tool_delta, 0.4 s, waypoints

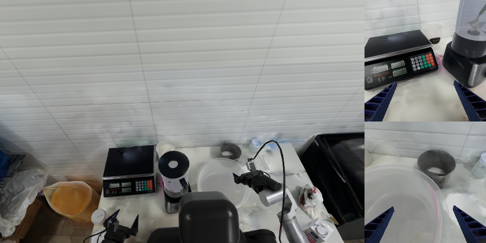R 336 1025 520, -25 60 76, 96 4 28, 103. L -295 1021 290, 22 29 93, 97 3 -24, 103. Camera 1222, -1 74 67, 100 2 0

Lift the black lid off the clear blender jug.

R534473476514499494444
